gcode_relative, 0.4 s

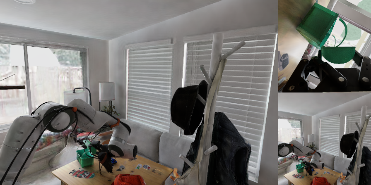R 491 221 105, -27 94 -21, -49 6 87, 75. Camera -58 -730 650, 72 68 -14, 69 -72 3

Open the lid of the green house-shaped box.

G91 G1 X-0.3 Y0.3 Z0.6 A-0.1 B0.1 C-0.1 S88.0
